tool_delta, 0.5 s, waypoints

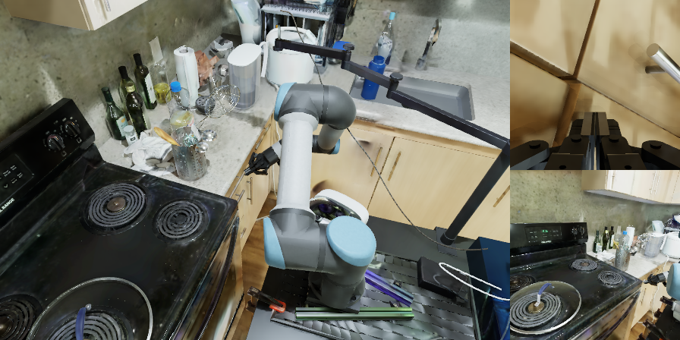R -34 1081 1068, -82 49 -29, 45 25 -86, 1. Camera 1109, 0 71 71, 100 0 0

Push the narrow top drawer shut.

R500498505500499499499
